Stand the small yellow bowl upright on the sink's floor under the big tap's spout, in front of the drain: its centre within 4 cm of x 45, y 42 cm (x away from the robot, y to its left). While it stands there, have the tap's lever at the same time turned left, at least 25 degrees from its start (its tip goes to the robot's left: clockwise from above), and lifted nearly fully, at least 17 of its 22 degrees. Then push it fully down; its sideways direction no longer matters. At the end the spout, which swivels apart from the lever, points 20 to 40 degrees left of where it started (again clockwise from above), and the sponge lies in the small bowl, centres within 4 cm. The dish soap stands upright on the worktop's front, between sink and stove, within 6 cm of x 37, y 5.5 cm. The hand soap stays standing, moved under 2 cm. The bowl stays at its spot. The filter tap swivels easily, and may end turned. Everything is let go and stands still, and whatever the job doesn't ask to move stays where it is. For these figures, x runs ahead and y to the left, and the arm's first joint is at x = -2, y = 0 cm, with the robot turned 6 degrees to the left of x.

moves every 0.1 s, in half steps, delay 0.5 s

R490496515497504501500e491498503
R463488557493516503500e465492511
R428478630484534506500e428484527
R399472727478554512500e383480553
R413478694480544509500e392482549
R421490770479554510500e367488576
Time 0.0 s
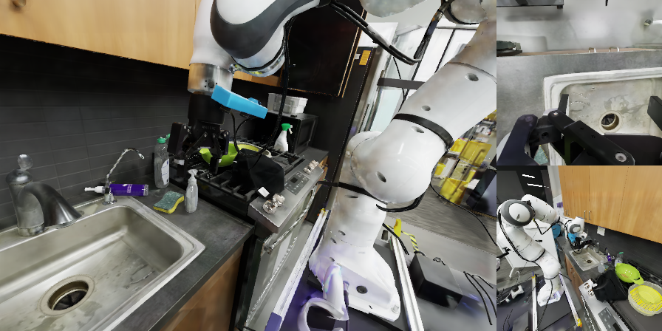C522 R479553348497598480444481419088e593450343

R450504854482568512500e354498608
R466506790487554509500e384502592
R523522867492564509500e380516623
R519520750494542506500e414516592
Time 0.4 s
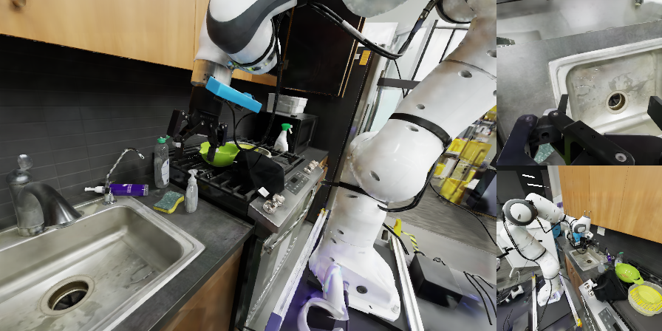C522 R471549372486596475430473434088e585448347

R584530828501556506500e417530618
R565522735502540504500e439526587
R644534805506554502500e444540616
R608526717504538500500e460532588
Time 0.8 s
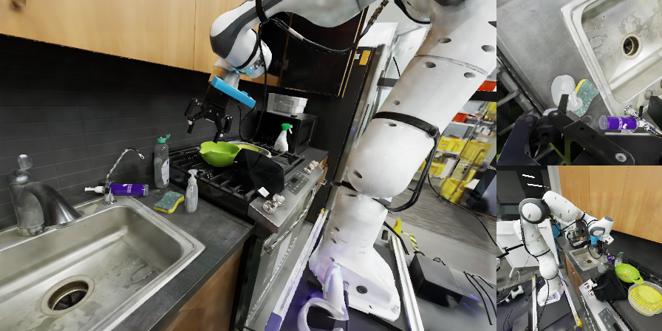C522 R468549412474593476416466458088e572447356

R677536761509546497500e466546611
R623526682507532497500e475536584
R673530704510538495500e481546595
R685530689512536493500e489548595
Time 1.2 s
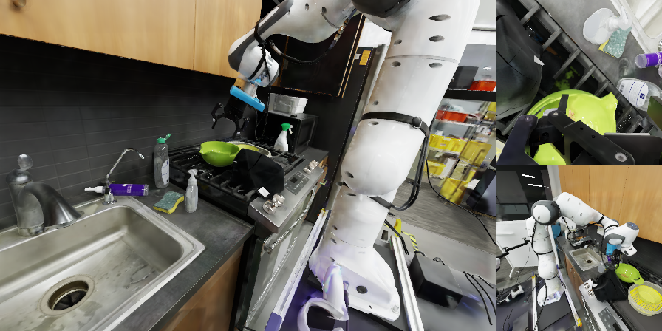C522 R483554459466593486408464485088e562451372

R664524658509530494500e493544581
R604516605505516496500e494534558
R539506558503506499500
R494498527
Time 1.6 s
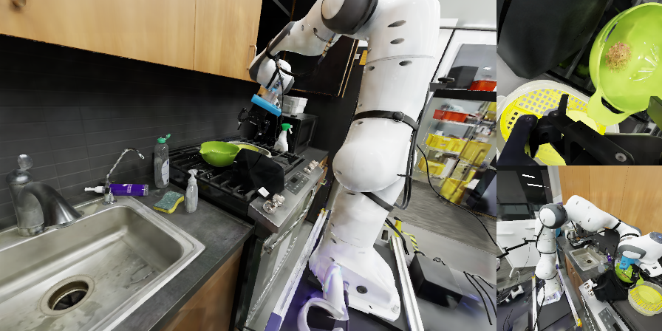C522 R509559491466594497406467505088e559455384

R484494514
R488492511
R492492509
R495494508
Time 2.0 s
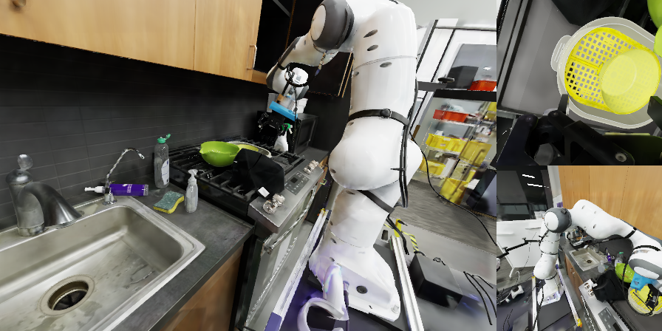C522 R531563508470595505406470516088e559459392

R498498503
hold
hold
R506500499
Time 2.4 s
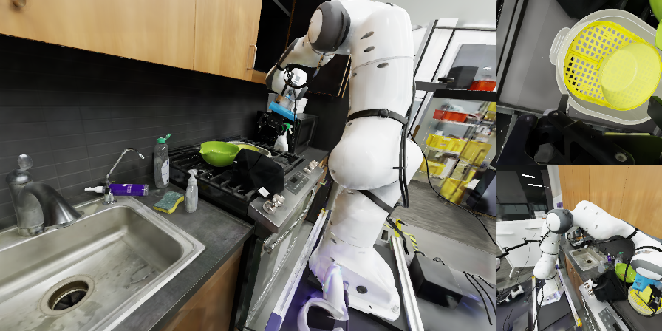C522 R530562510470595506406469515088e558460394

R506500499
R504498500
hold
hold
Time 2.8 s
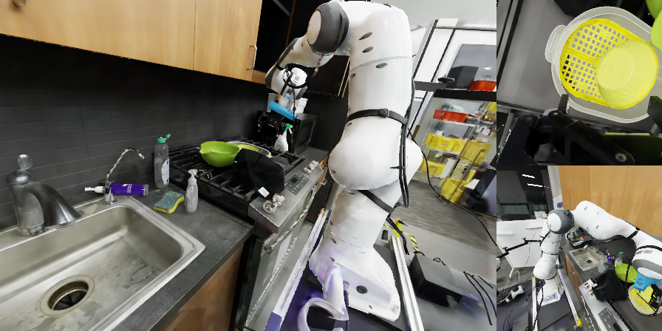C522 R529562511469595505406469515088e558461394

hold
hold
hold
R490528501500500500460
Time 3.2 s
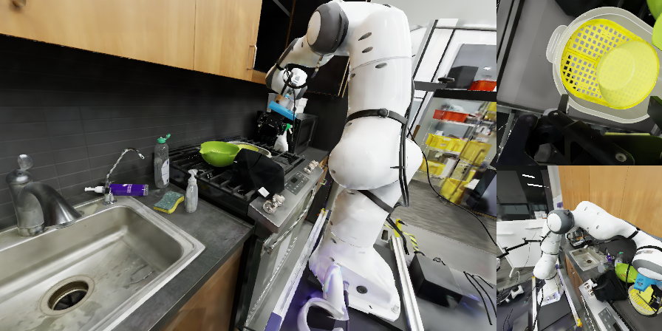C522 R529562511469595505406469515088e558461394

R481556504500500500460
R478566505500500500460
R475580510501500498464
R474580514504502498474
R476574515507502497484
R483552515507502497494
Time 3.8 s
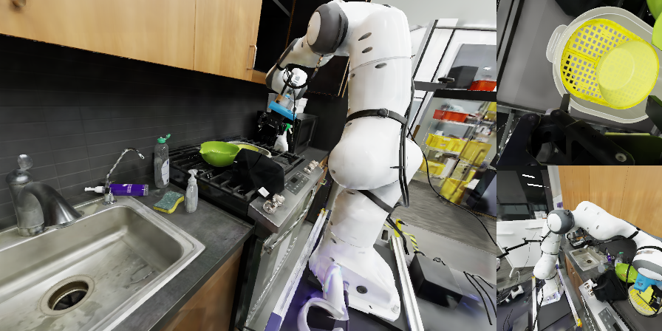C522 R529564511468595504406468515075e557462396

R486542515506502499500
R487532513
R487530513506502499500
R487528513506502499500
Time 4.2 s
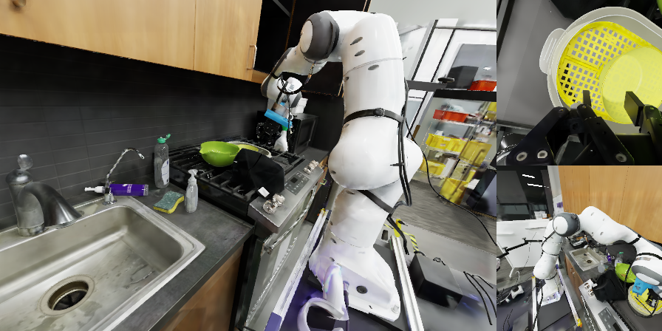C522 R525575511469595503406469516038e554465399

R490526512506500499500
R491524513506500499500
R491522513506502499500
R491522513506502499500
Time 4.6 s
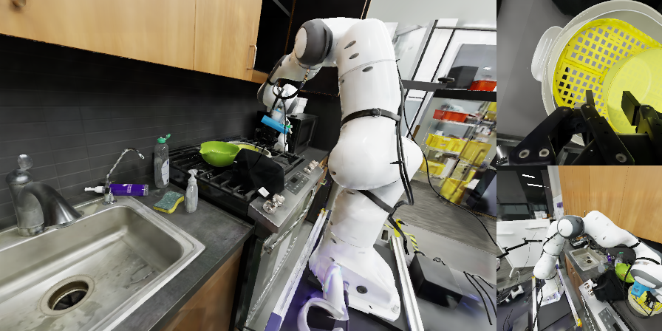C522 R523581511469595503406469516038e552468402

R492520512506502499500
R494516513506502499500
R497510512507502500500
R497504512507502500500
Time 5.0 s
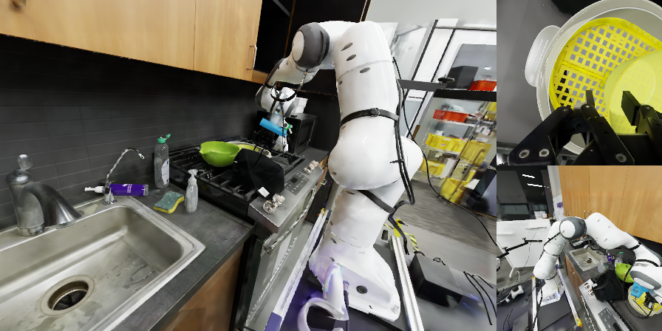C522 R522585511469595502406469515038e551469403

R498502511506502499500
R499502509
R499502509
R498502506
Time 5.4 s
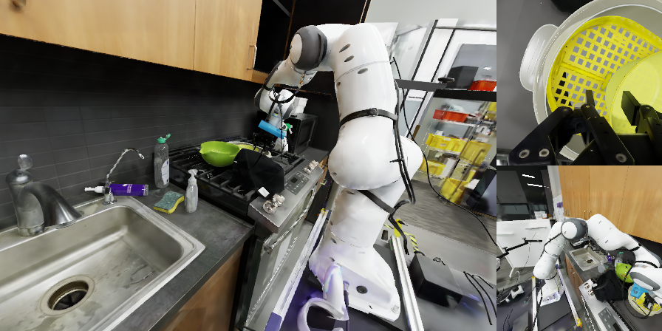C522 R521587511469595502406469516038e551470404

hold
hold
hold
R502502497
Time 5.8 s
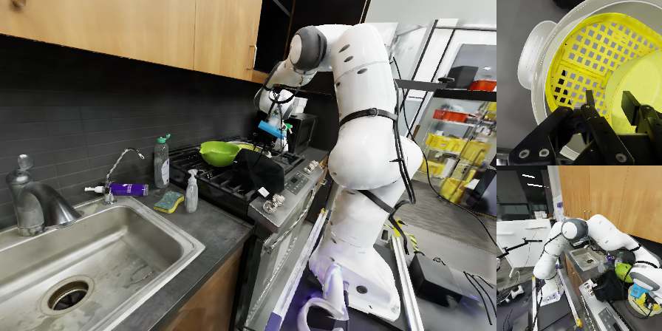C522 R521587512469595504406469515038e550470404

R502500497
R502500497
R502500497
R502500497
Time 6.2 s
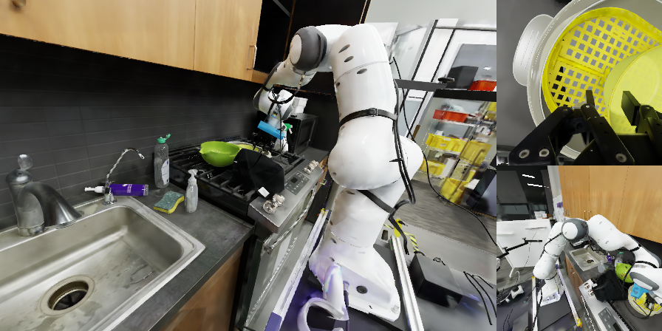C522 R520587513469595505406469515038e550471404

R502500497
hold
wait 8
R499498497500500500462
R499498497500500500462
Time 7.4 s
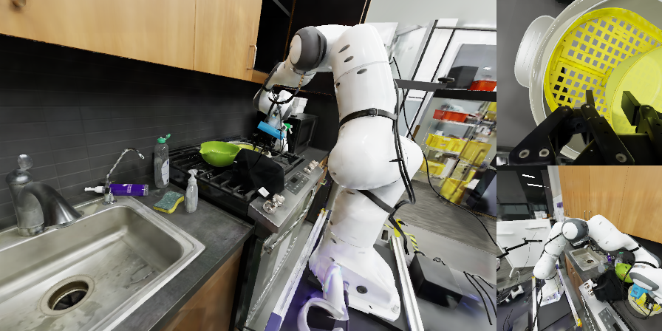C522 R521588513469595505406469516038e550471404

R499498497500500500466
R499498497502500501476
R499498497502500501486
hold
hold
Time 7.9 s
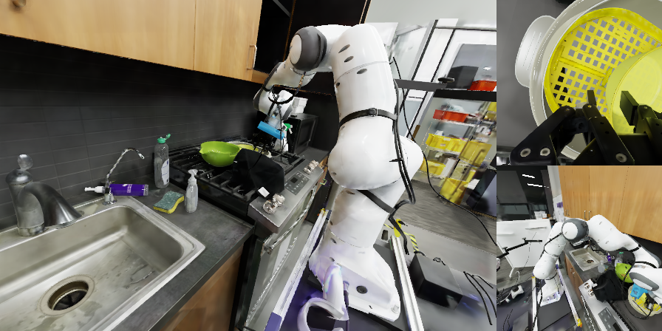C522 R521588513470595505406469516030e550471404

hold
hold
hold
hold
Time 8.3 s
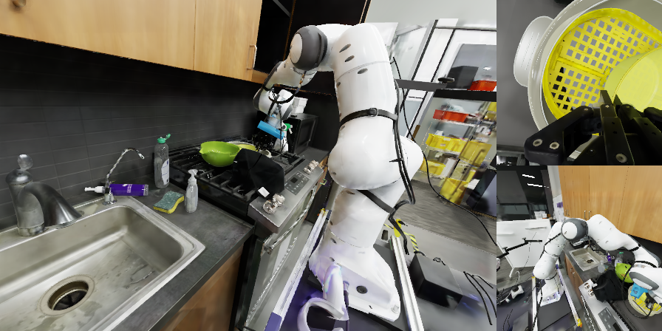C522 R521587513469595506406469516004e551470404

hold
R500468500
R500432500
R504398498
R508374491
R516366482
R521368475
R527374470
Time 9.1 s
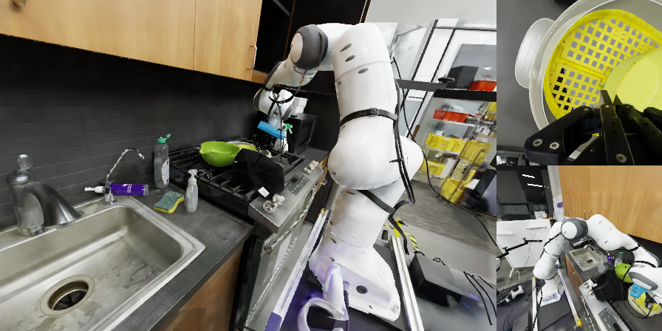C522 R521586513469595506406469516004e551469403

R531380467494500498497
R521416471494500498497
R512450477494500498497
R504478483495500497497
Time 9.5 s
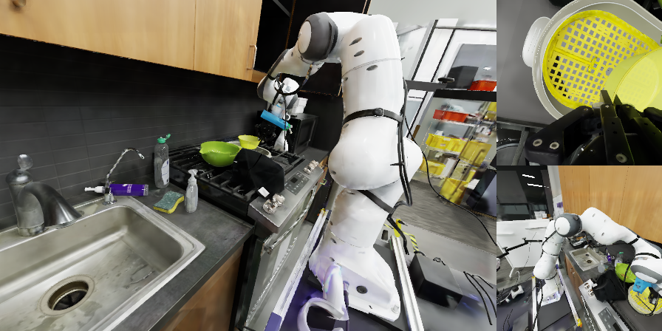C522 R522571513469595508406468515004e554464398

R500494488495500497497
R498496492495502497497
R499494494
R499492497
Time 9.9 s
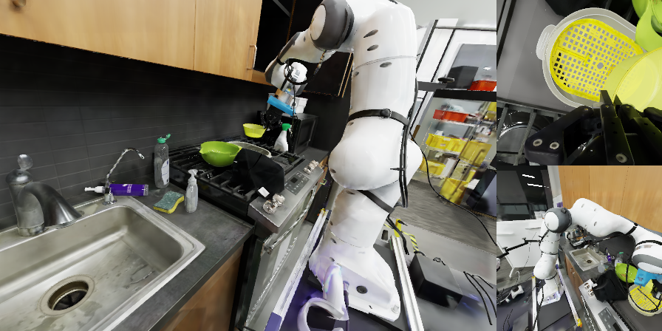C522 R526555511468594507407467514004e559459392

R501490498
R501490503
R501492503
R500494504
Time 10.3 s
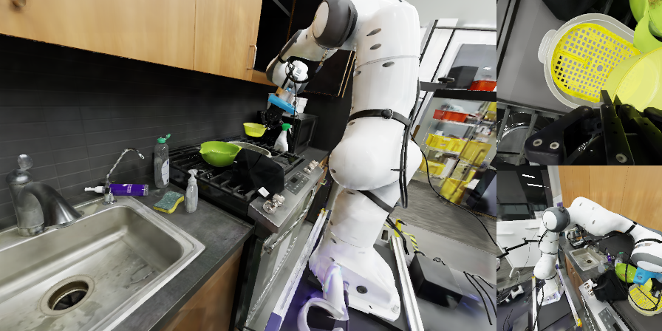C522 R527555509468595506407468515004e560458391

hold
hold
hold
hold
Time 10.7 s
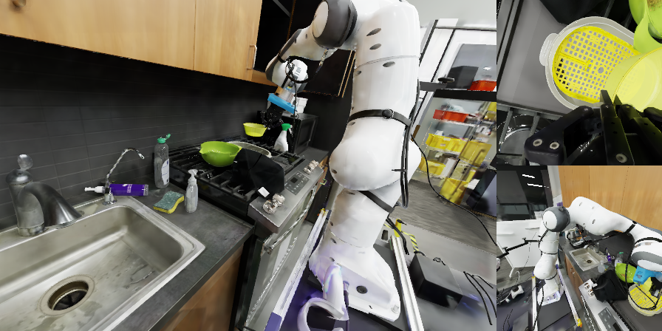C522 R527554508469595505406469516004e559458390

hold
hold
hold
hold
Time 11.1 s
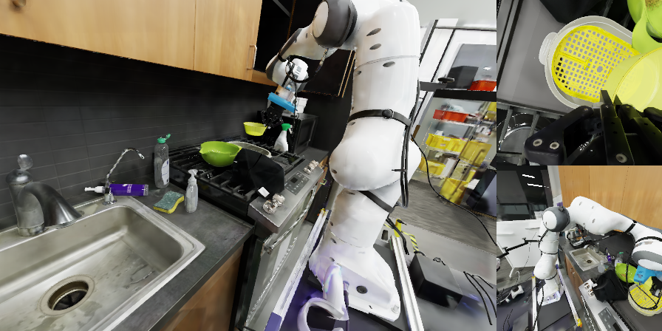C522 R527553509469595505406469516004e559458390

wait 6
R490492475500494500497
R481482448500490500497
R473474431500486500497
R469464411501484503497
R469458397501484503497
R475458396501486503497
R473460390500486504497
R473464387500484504497
R474470393500486504497
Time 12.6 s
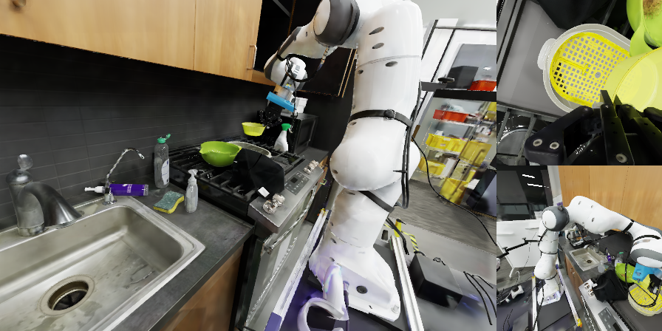C522 R524552505471595504405470511004e560457388

R471474391500484504497
R469478390501482503497
R470480395501482503497
R468484394501482503497
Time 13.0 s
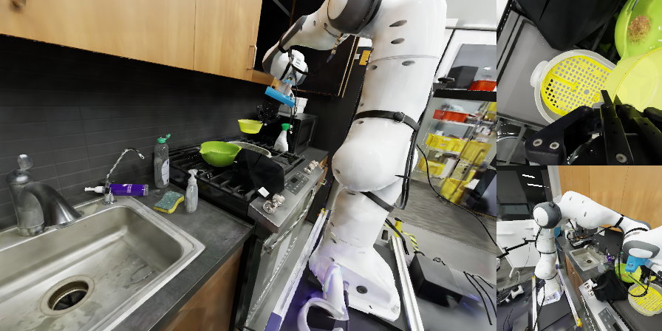C522 R519546492471596501405470503004e564452379

R466488390502480504497
R469490397502482504497
R467494396502480504497
R466496395502478504497
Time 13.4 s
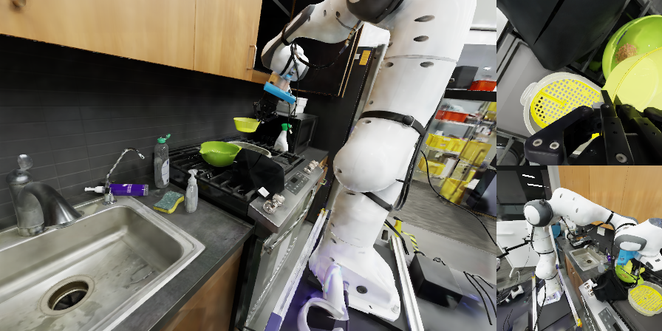C522 R514544481470596498405470496004e568450372

R467498403502480504497
R466500402502478504497
R467500400502476504497
R468502406502478504497
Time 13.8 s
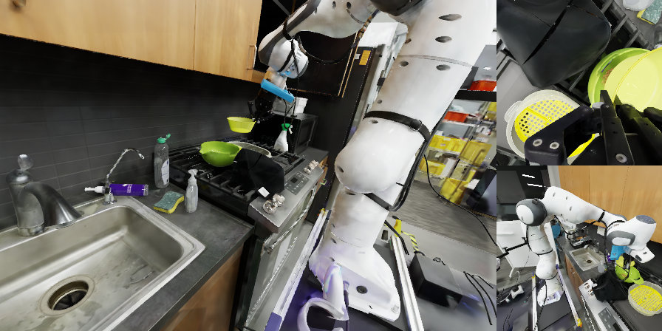C522 R508542468471595495405470487004e573448365

R467502403502476504497
R467502403502474504497
R471502408504474505497
R470502407504474505497
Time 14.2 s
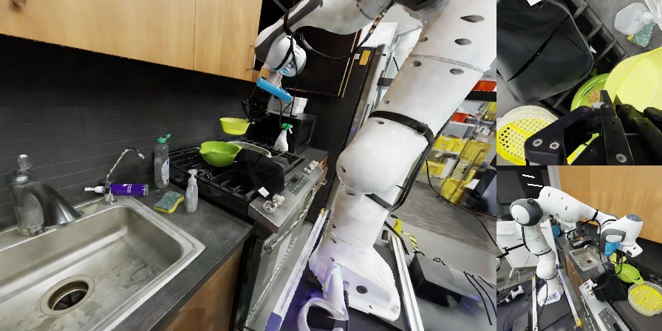C522 R502542456471595492407470478004e576447359

R469504404504474505497
R470506409504474505497
R469512408504474505497
R466516409503474507497
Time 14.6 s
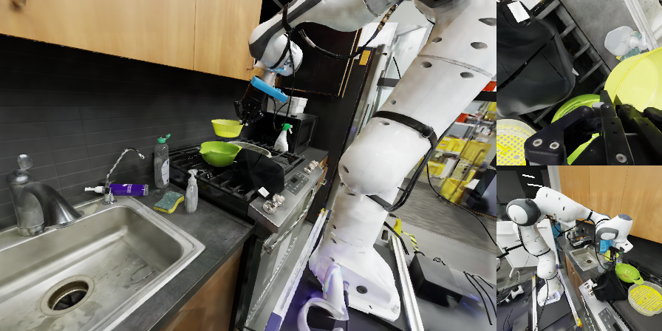C522 R496543443472595488410470468004e579447355

R466518416503476507497
R460524417503476507497
R458530418502476508497
R457530422501478510497
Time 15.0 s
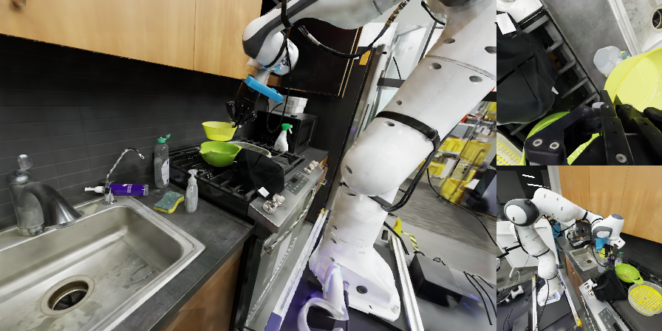C522 R489544430475596485415470457004e581447352

R455538426501478510497
R454544427501478510497
R454548435501480510497
R453556436501480510497
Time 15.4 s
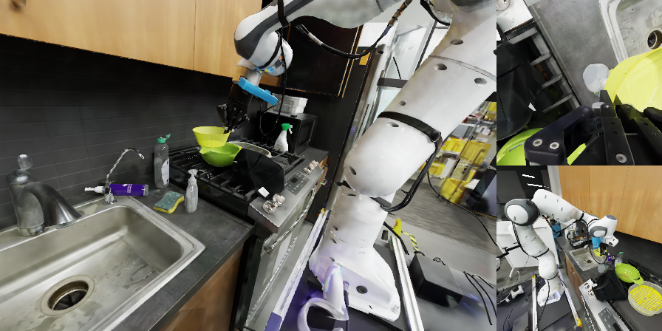C522 R485546419478596482419472448004e581447351

R451562440501480510497
R453562444500482507497
R454566446500482507497
R451570447500482507497
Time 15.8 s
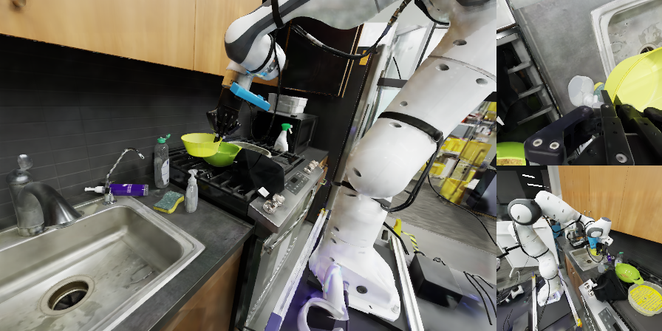C522 R478552407480596480426471439004e580447351

R455568452500482507497
R455572452500482507497
R453572451500482507497
R455568455500484507497
